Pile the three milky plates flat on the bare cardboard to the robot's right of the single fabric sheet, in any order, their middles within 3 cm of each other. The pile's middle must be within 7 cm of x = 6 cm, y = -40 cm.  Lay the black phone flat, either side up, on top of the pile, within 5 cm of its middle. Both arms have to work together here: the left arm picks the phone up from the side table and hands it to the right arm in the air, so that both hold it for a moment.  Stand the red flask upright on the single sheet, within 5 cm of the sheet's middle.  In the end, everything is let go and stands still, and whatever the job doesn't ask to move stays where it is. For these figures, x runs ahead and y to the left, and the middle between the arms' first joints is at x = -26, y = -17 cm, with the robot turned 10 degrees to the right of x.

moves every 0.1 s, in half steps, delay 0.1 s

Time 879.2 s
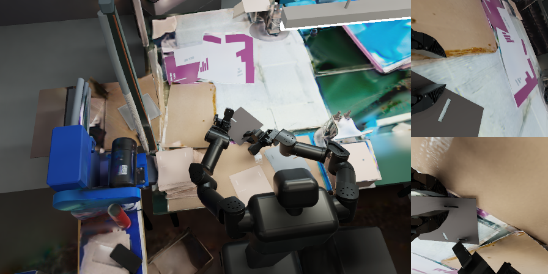C561 R561924481454577544443436552027e662862411 L526921516500560580594526480050e502867389

R494490500512498515500 L500520489
R494490500510500512500 L500520489
R499490496506500506473 L500520489
R503490491501498503473 L500520489
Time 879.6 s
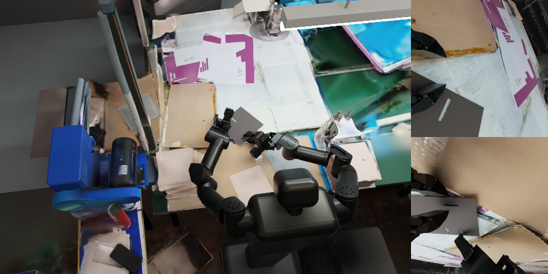C561 R561924481447569549449428547023e666865408 L526921516500560580594526480050e502867389

R501488496501498503481 L500520489
R496490499502500501489 L500520489
R496494501500500500489 L500520489
R496494501500498500489 L500520489
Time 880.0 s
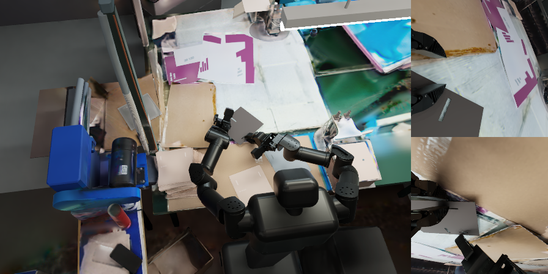C561 R562923480447569549449427546012e668865407 L526921516500560580594526480050e502867389

R496494501 L498522489
R496492501 L498522489
R496494501 L500520489
R496494501 L500520489
R496494501 L500520489
R496496501 L500522489
R496496501 L500522489
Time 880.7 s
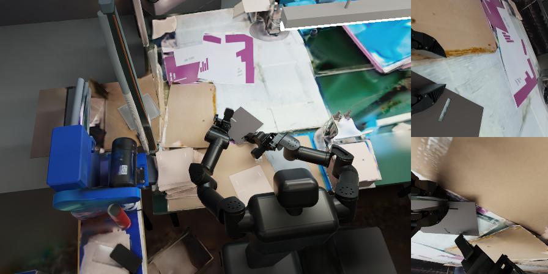C561 R562923480447569549449428546012e668865408 L526921516500560580594526480050e502867389

R498496499 L500520489
R498496499 L500520487
L500522487
L500522487494500500500
L500522487494500500500
L502522488
R504488501501498503490 L503510492
R508476501502494505490 L505500498
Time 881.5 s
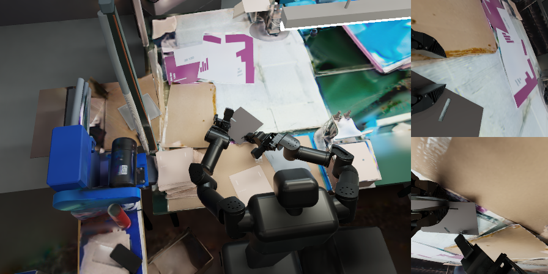C561 R561922480446568549449427545011e669864407 L525921516500561579594526480050e501867389

R524450494507492509490 L500482494
R537434486513492511491 L498466489
R554436468515504516493 L479440475503496497500
R566444452517516519495 L472418465508492495500
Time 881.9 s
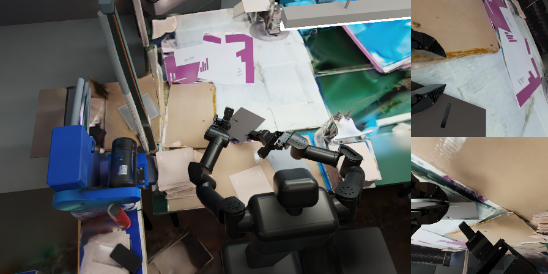C561 R566910478438559551454419537005e678862404 L525918513500563577595525480050e499867387

R576456425517524519500 L456426439514482490506
R582456413517526519500 L451438423519476483506
R585480399510522514500 L440446402520472480509
R587496395505520508500 L432438393522468480506e464562381
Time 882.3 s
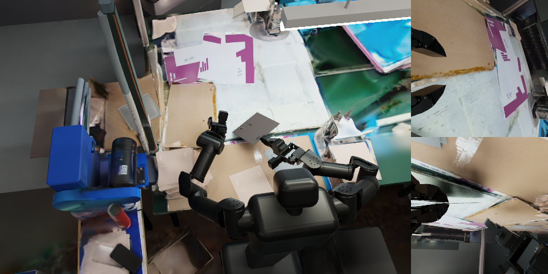C561 R581899464441542568471409531002e694862390 L515904500493556583598519496055e488872374

R585514393501518504500 L430436388522466480509e477556375
R584522392497516501499 L431440386523466478507
R587526393496518499499 L426438386525466479510
R585526393498518499499 L427440384523466478507
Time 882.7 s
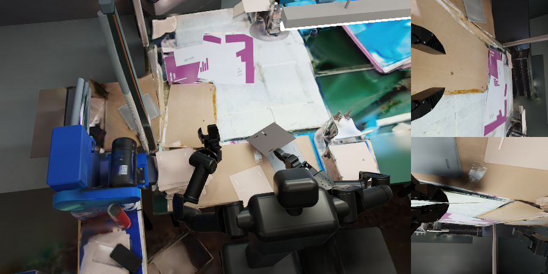C561 R598899444449537577478407530002e706860375 L500891477479544587597503522064e482881350

R582528398496516501499 L426444382520468480509
R577532404494514498499 L424448381518470481506e514514378
R564548423486512493499 L424456379514472484508e527510378
R554570432476510489499 L421460376512472483506
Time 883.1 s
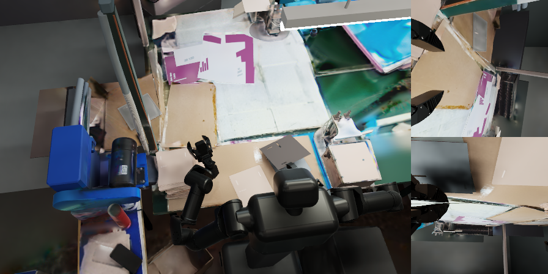C561 R613902425457538582482407533002e712855364 L486881454465536586590486542073e482883325

R536580460471506485499 L422468374509476486507
R521594478466504481499 L421472372507478488505
R512576491474502484500 L422482370502482488505
R510550497483502489495 L420486367500486489500
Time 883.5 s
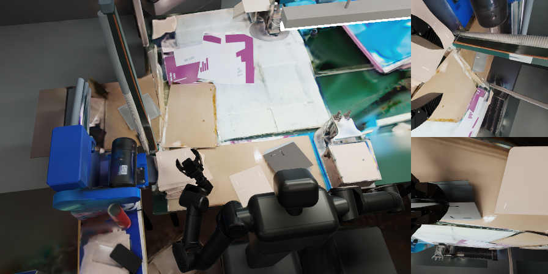C561 R618917418463556574476417551006e712856362 L471875429457536582580473554080e491881299

R510528495491502495515 L419496365495488492500
R511516493495500496514 L417500364491490495500
R510510495497500497512 L419502365489492494505
R509506499499502497505e503500486 L417506364489492494505e567436426
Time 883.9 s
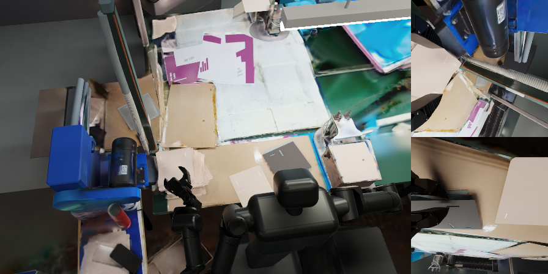C561 R619921417465561571473421555017e711857363 L457875403456542579575469559083e504870277

R508504501e501502485 L417506364489492494505e562438441
R510508497 L420506363489492494500
R509508499 L420506363488492493500
R506504500 L420506363488492491500
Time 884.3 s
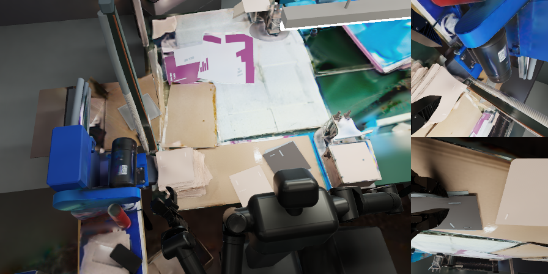C561 R619921417465561571473421555020e712857361 L443877376457551575571469563087e515857265

R504502499 L421506365490492492505
L422506363489492494500
L425510365486494493505
L428514364482496491500
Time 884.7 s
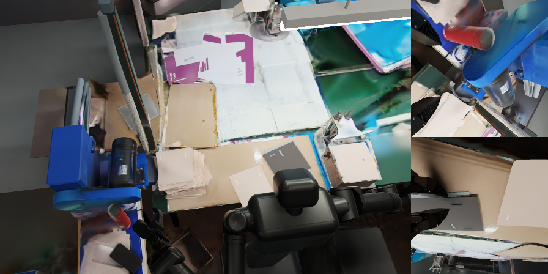C561 R620922417466562571473421556020e712857361 L428880350458559569568469567091e518846260

L432522363475498493500e472452496
L437528362469500493500e466450500
L451536372460504492500
L458546374452508491500
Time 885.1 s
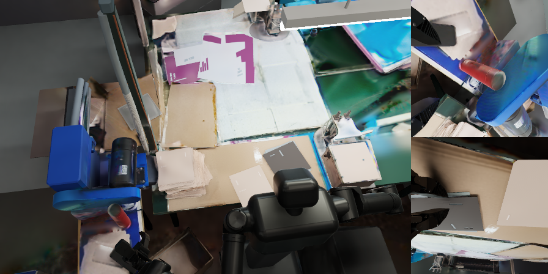C561 R620922417466562571473421556020e712857361 L416886322463574556567479572093e512835259

L467568397450508486500
L470584419449504482500
L479602469458494474500
L481610506465486473500
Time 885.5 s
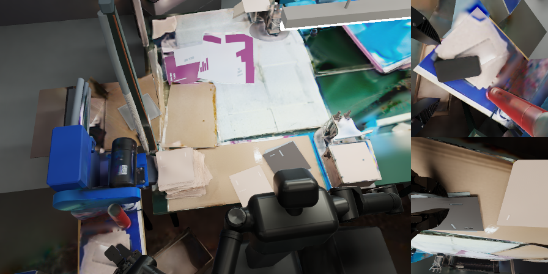C561 R620922417466562571473421556020e712857361 L409901303474593527567498574093e499825264

Re502502488 L486604538476484472500
Re502502488 L487592542482482474500
L490564533489486483500
L493540525493490489500
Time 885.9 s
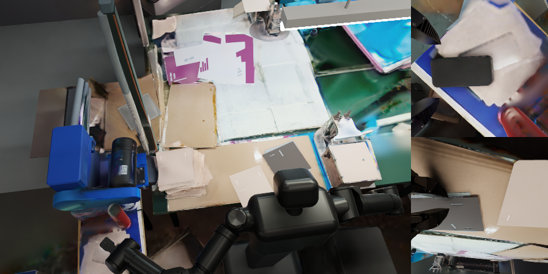C561 R620922417466562571473421556020e712857360 L407921307490599507559500581093e479831278

L497518509498494495500e479496522
L497506509e493488508
L496500494
hold
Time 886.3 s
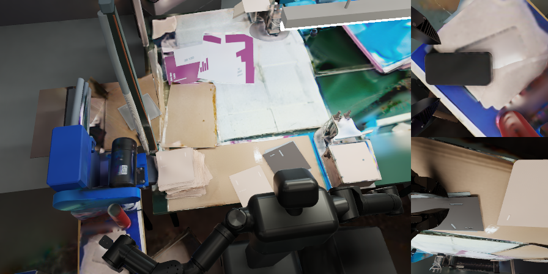C561 R620922417466562571473421556020e712857360 L406924309493600504556500583093e474832283

L497498503
L497498503
L499498504
hold
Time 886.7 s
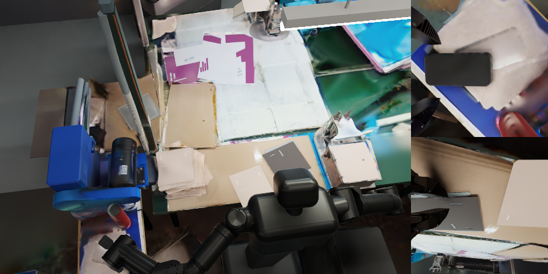C561 R620922417466562571473421556020e712857360 L406924309493600504556500583093e474832283

hold
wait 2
L498514499
L497528497500496500500
L498552493
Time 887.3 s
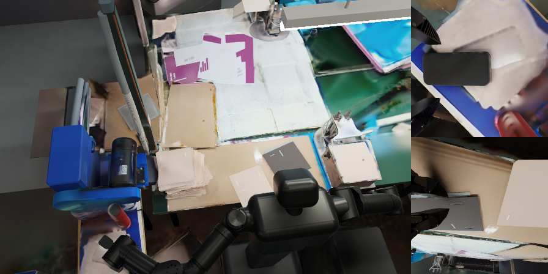C561 R620922417466562571473421556020e712857360 L406926309493600505556500583093e474833283

L499568497e491516512
L503556497e492510510
L505534493
L501516496500500500468
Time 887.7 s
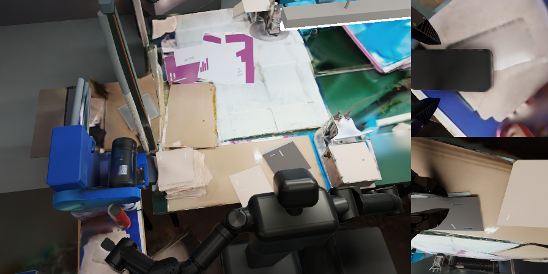C561 R620922417466562571473421556020e712857360 L405936309493600505554500584093e473836285

L500506500500500500468
L501502498500500500472
L501500498500500500485
L501500498498500499485
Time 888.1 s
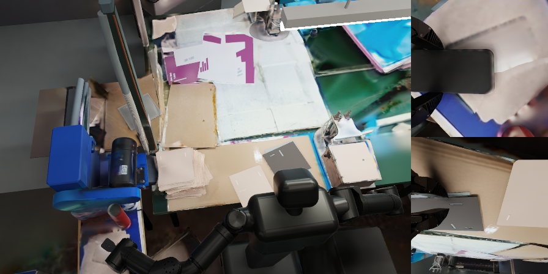C561 R620922417466562571473421556020e712857360 L405937309492600505554500584076e473836285

L501502496498500499485
L502490494
L503478492
L502454488
L503438486
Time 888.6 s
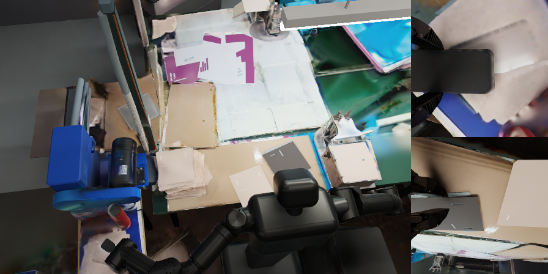C561 R620922417466562571473421556020e712857360 L406934308493600504554500584076e473835284

L501446485
L501462492
L501482498e501474498
L499492502e497480501
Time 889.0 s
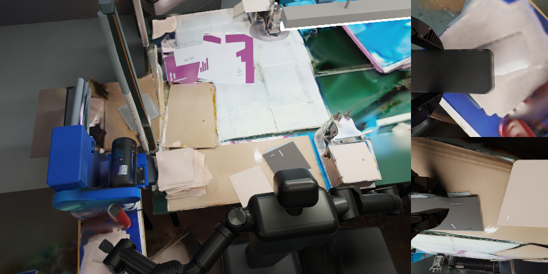C561 R620922417466562571473421556020e712857360 L407926306493600505554500584076e475830282

L499498496
hold
hold
hold
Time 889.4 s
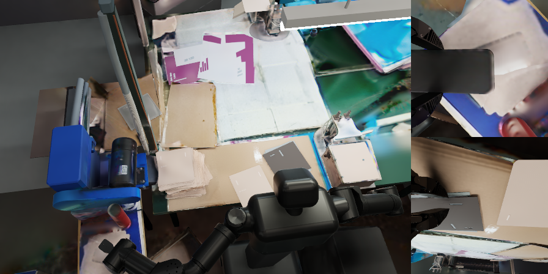C561 R620922417466562571473421556020e712857359 L407925305493600505554500584076e475828281

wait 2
R504498489 L499488497505502504490
R510496478 L498474493508506507490
R513488475 L496444475513512517490
R513478477 L498420470518520526490
R503460499502500501500 L511400476523524530490
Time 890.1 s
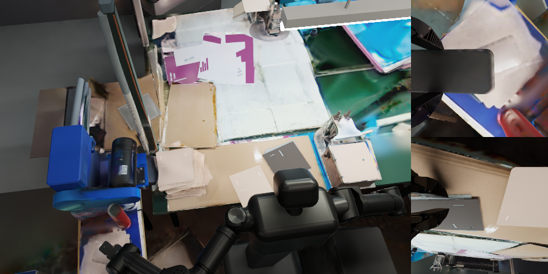C561 R621920414466561571473421555020e713855358 L406917303485598514560498580076e483824274

R494446517 L522390497527526531490
R484444550 L537400533528524529490
R479452571 L549416560526522522490
R457446591502502511505 L561424590527524518490
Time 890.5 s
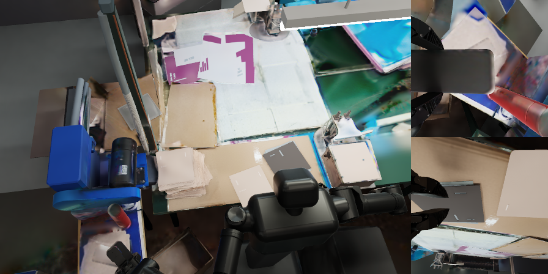C561 R620911419466562571473422556020e713854361 L412897305470589535573498568076e505818262

R441440598501504522505 L565424598529524519490
R423438572497510539515 L575430604533528516490e574536482
R411444540491516554513 L581436606533530514490e564546487
R405452517485518560522e441600475 L585444605533534510490
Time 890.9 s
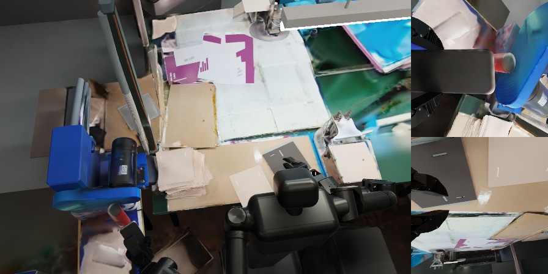C561 R606902433457557570492421560029e707862367 L426883324469575559585494553076e521822257

R407454511484518562516e427612450 L592450605534540506490
R411460504481516563523 L596462600535544504490
R417460500478512562516 L598472599536546500490
R429452491475502557521 L603476599537548496490e497572508
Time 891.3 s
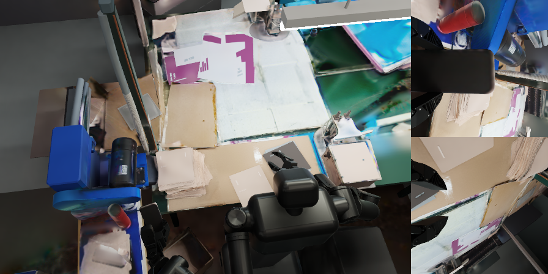C561 R586893434441543568532435569053e693882359 L445873346488556582597488523076e528831257

R438448484474492554515 L605478597537550496490e483576511
R456444474475482546517 L607480598536550496490
R471444468474474542511 L609482599536552496490
R485440465479466535512 L613484594534552495490
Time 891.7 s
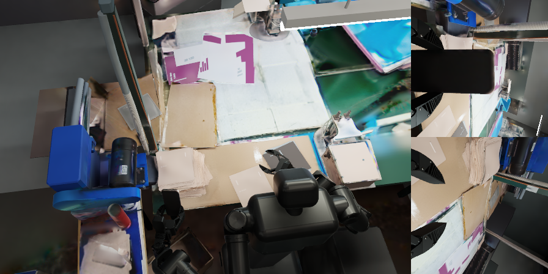C561 R572882428420530553543466584074e682891347 L467869365521534592597484484076e524844259

R494444464481462529508 L617486589532552493490
R496444464482462527510 L621488582528554493490
R494444464481462529507 L625492579526554492490
R495446466484464528509 L629496574524552494490
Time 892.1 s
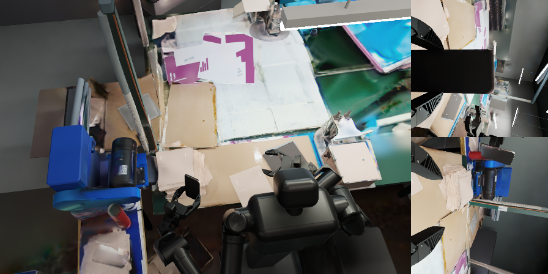C561 R569870418404516522520488597085e678893345 L491867382555514582583488446076e512857266

R496452471485468524507 L631498566522552493490
R495466479490478516506 L636500560518552492490
R496478488494486511500 L635504555513552492490
R498490495498492506500 L635508549511552493490
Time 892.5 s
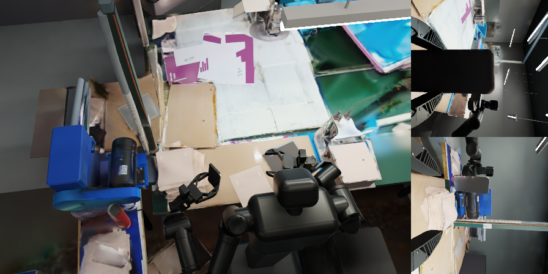C561 R568862411400502501501499600094e674895348 L518867396582501558558493419076e497868279

L636510547509550493490
L635512544509550493490
L636510543508550495490
L618508538508544496490
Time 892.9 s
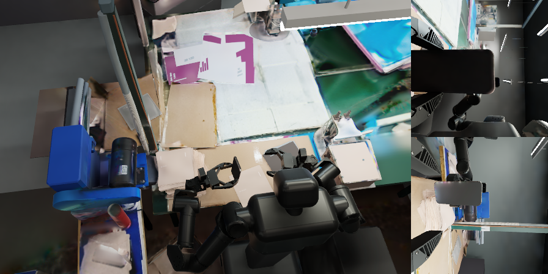C561 R568861411400500499499500600094e674895349 L545870405597495526525497403076e484877302

L601506532506538496490
L568504523503524497490
L543500516503516497490
L519500507503508499490
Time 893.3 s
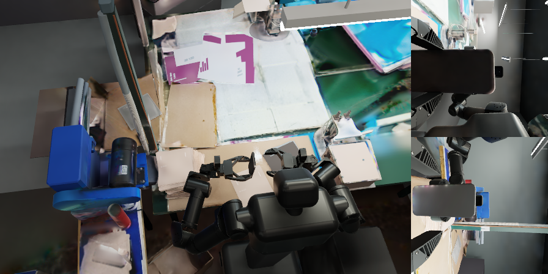C561 R568861411400500499499500600094e674895349 L563871410600492503503500400076e483884323

L505500504
hold
hold
R485500499
R472500496
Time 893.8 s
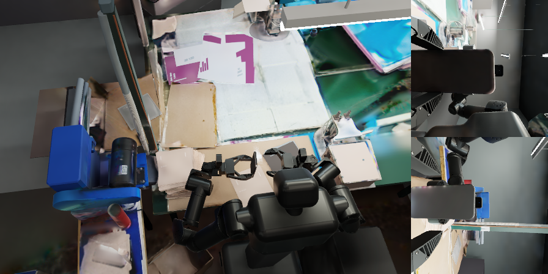C561 R567861411400500499499499600094e673896349 L564871411600491501501500400076e484885326

R455498496
R444498495
R453498496
R467498497
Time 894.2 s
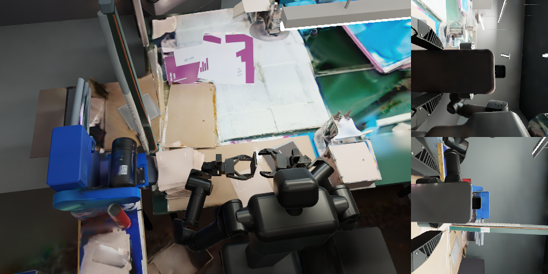C561 R558861411400500499499499600094e669897353 L564871411600491501501500400076e484885326

R483500500498502499466
R494500500498502499466e506498506
R500500500500500500470e511496506
R500500500502500501483
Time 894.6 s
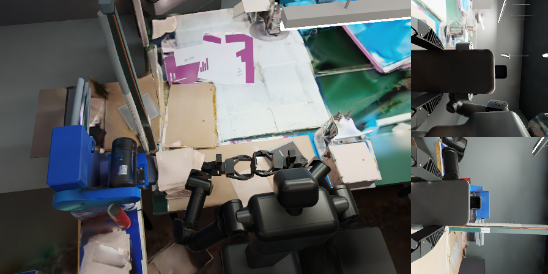C561 R555861411400500500500500600078e667897355 L564871411600491501501501400076e484885327

R501498498500500500484
R501500498500500500484
R501500498500500500484
hold
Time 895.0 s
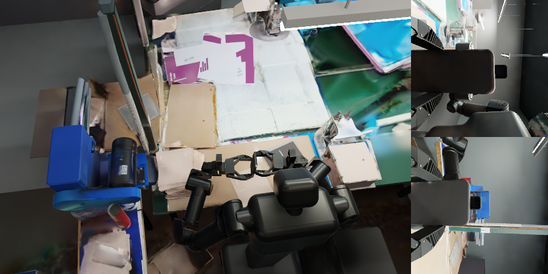C561 R555861410400500500500500600077e668897355 L564871411600491501501501400076e484886327

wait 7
L499500502500500500520
L499500502500500500519
L500502500500500500517
L501502498500500500508
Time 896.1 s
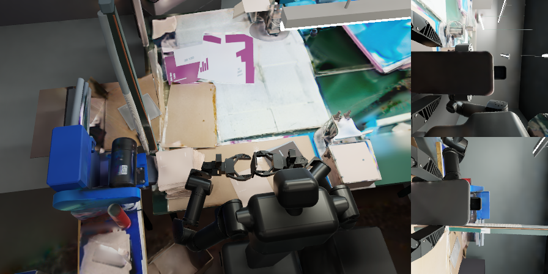C561 R555861410400501499499500600077e669897355 L564871411600491501501500400090e484885327

R512498502501500498490 L488502498
R525498502499500496490 L475504499
R556506510504502484490 L444506497499498502500
R581514512507504475490 L419508494499494502500
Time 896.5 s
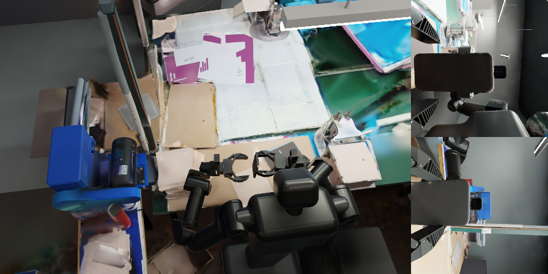C561 R559861410400504499499500600077e672895355 L560871411600491501501500400095e483884324

R595530526517512464490 L394512481498476506500
R599546533524516456490e602440505 L381516465495460507500
R607558541529518449490e608424501 L373518450495452509500
R610564544530518445490 L370518447495448509500
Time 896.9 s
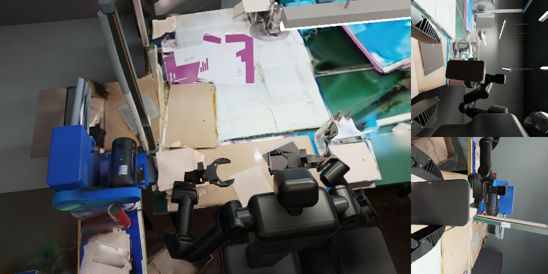C561 R578869415405531509505487599077e688886357 L538873407598494521521500402095e482878308

R603570546523514442490 L369518444493446508500
R594576545516512438490 L369518444493446508500
R577576551506510436490 L372518443493448508500
R560578551495506437490 L372518441493450508500
